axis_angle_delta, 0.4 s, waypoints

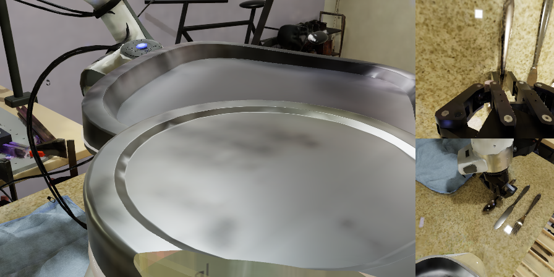R 520 220 20, -1 21 -98, -3 98 21, 19. Camera 1087 -305 530, -62 66 -42, 73 68 0

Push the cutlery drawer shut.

position: -1.0 1.8 4.3; rotation: -0.38 0.89 -0.25 0.4; gripper: 0.0
